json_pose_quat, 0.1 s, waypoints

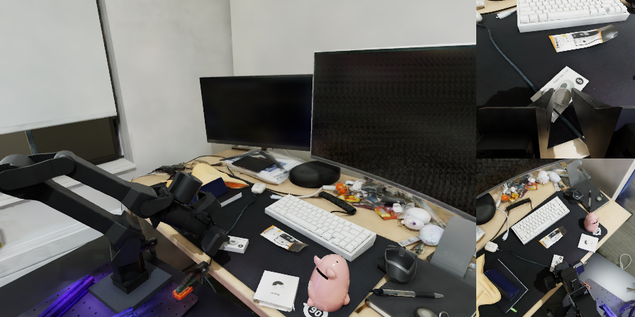R 220 -117 45, 68 -36 -64, -47 -88 -1, 21. Camera -295 -565 508, 75 56 -33, 58 -81 -5
{"arm": {"position": [0.220, -0.117, 0.045], "rotation": [0.099, 0.878, -0.222, 0.412], "gripper": 0.021}}

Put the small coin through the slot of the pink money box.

{"arm": {"position": [0.220, -0.117, 0.071], "rotation": [0.104, 0.876, -0.224, 0.414], "gripper": 0.017}}
